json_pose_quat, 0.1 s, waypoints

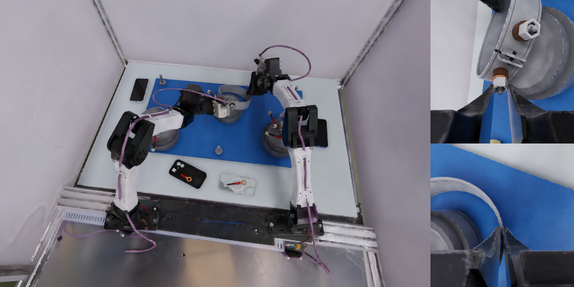R 598 -153 58, 56 45 -69, 29 -89 -34, 5. L 500 -3 111, 56 -72 -41, -65 -8 -75, 17. Camera -149 -25 937, 47 3 -88, 3 -100 -1
{"right": {"position": [0.598, -0.153, 0.058], "rotation": [0.218, -0.916, -0.083, -0.326], "gripper": 0.005}, "left": {"position": [0.500, -0.003, 0.111], "rotation": [0.014, -0.493, 0.679, -0.544], "gripper": 0.017}}

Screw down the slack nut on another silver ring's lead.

{"right": {"position": [0.602, -0.154, 0.060], "rotation": [0.209, -0.915, -0.084, -0.335], "gripper": 0.000}, "left": {"position": [0.500, -0.003, 0.113], "rotation": [0.007, -0.498, 0.673, -0.547], "gripper": 0.056}}
